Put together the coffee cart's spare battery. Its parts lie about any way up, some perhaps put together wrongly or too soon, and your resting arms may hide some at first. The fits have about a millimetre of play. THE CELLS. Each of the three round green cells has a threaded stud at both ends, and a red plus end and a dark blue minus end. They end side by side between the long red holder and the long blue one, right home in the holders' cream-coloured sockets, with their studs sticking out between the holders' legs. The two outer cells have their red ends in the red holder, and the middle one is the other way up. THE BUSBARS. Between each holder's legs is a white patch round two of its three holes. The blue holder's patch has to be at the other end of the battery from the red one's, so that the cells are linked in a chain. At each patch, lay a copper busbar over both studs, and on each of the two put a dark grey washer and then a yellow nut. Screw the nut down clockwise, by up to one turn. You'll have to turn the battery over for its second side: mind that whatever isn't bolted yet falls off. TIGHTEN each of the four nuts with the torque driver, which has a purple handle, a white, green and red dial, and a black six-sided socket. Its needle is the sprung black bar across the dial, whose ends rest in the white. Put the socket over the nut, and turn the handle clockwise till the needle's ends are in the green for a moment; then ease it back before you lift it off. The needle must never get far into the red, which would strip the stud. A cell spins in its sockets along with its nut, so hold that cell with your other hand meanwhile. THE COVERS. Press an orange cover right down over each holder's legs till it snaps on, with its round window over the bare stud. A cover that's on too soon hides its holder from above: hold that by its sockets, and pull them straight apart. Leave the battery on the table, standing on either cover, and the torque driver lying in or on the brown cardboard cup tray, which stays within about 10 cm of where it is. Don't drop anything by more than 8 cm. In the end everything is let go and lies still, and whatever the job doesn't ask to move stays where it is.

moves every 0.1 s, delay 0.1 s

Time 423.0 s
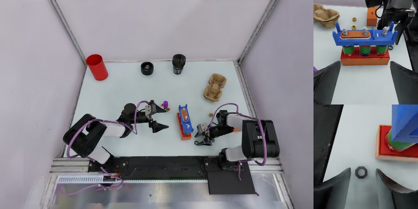C560 R552735328417553485482500598045 L512705349599506512512500401087

R501512501503497499500
R501512501503497499500
R501511501502497499500
R501510501502497499500
R501508502503497499500
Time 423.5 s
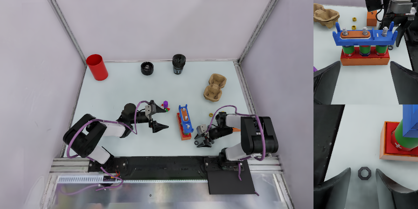C560 R552738327417553483482503598045 L512705349599506512512500401087

R501506503504497499500
R501505504504497499500
R501505503504497498500
R501505503504497499500
R501504503504498498500
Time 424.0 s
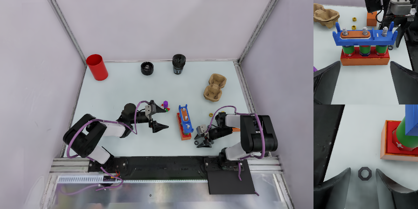C560 R552739327417553483481502598045 L512705349599506512512500401087

R502503502502498499500
R502502501
hold
hold
R502501501500500498465
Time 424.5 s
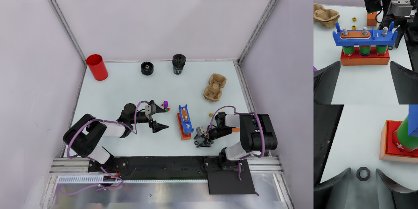C560 R551739327417553482479500598045 L512705349599506512512500401087

R502501501500500498465
R502501502501500498475
R502501502501500498488
R502501502501500498488
R502501502501500498488
R502501502
R502501502
R502501502
R502501502
R502501502
R502501502
R502501502
R502501502
R502501502
R502501502
R502501502
R502501502
R502501502
R501501502
R501501502
hold
